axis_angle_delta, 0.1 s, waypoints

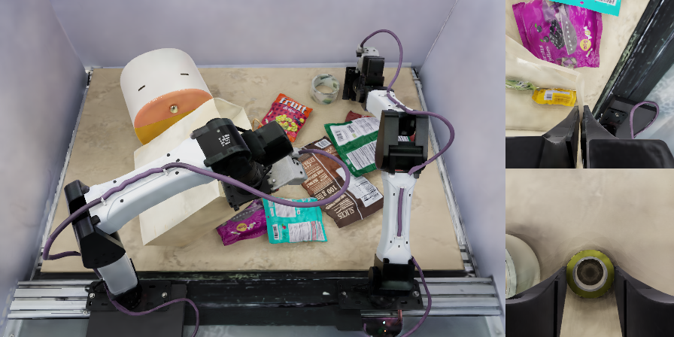R 647 -335 19, 79 -4 -61, -5 -100 0, 47. L 155 28 241, 13 -18 -97, -94 -32 -6, 2. Camera -171 0 972, 48 0 -87, -1 -100 0

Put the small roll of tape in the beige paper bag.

right position: -0.7 0.4 4.3; rotation: -0.57 -0.57 -0.59 0.4; gripper: 4.1
left position: 0.0 0.0 0.0; rotation: 0.75 -0.63 0.19 0.2; gripper: 0.0
